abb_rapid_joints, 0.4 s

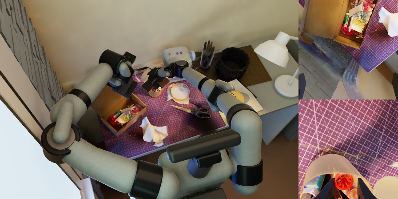R joints -44 8 -42 -43 -38 -20 -56, 572 -35 63, 11 35 -93, 82 51 28, 22. L joints -102 54 -79 -108 103 70 11, 391 153 396, 28 -1 -96, -65 -74 -18, 89. Camera -209 193 1293, 50 -13 -86, -26 -96 0
T_ROB_R: MoveAbsJ [-44.1,7.5,-41.5,-43.2,-38.4,-19.8,-55.8], vmax, fine, tool0;
T_ROB_R: g_MoveTo 22.4;
T_ROB_L: MoveAbsJ [-101.9,54.0,-79.2,-107.7,102.5,70.3,10.9], vmax, fine, tool0;
T_ROB_L: g_MoveTo 89.1;

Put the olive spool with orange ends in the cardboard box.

T_ROB_R: MoveAbsJ [-45.5,11.0,-45.2,-47.1,-33.4,-17.8,-56.9], vmax, fine, tool0;
T_ROB_R: g_MoveTo 21.6;
T_ROB_L: MoveAbsJ [-101.9,53.9,-79.6,-107.9,102.8,69.9,11.3], vmax, fine, tool0;
